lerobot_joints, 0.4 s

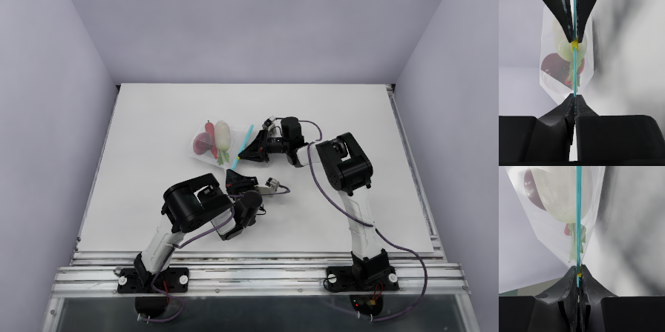R joints 23 137 77 35 -55 72, 410 46 50, 15 96 -25, -9 -24 -97, 6. L joints -57 125 39 69 -61 64, 337 84 50, 99 8 -14, -12 -22 -97, 2. Camera -170 29 967, 50 -1 -86, -1 -100 0
{"right_j1.pos": 23.5, "right_j2.pos": 136.5, "right_j3.pos": 77.2, "right_j4.pos": 34.7, "right_j5.pos": -54.7, "right_j6.pos": 72.2, "right_grip.pos": 7, "left_j1.pos": -57.4, "left_j2.pos": 124.6, "left_j3.pos": 38.8, "left_j4.pos": 69.3, "left_j5.pos": -61.1, "left_j6.pos": 64.1, "left_grip.pos": 2}

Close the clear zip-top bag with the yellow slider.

{"right_j1.pos": 26.3, "right_j2.pos": 135.0, "right_j3.pos": 72.5, "right_j4.pos": 39.1, "right_j5.pos": -52.6, "right_j6.pos": 74.2, "right_grip.pos": 0, "left_j1.pos": -57.4, "left_j2.pos": 124.5, "left_j3.pos": 39.3, "left_j4.pos": 69.0, "left_j5.pos": -61.3, "left_j6.pos": 63.9, "left_grip.pos": 0}
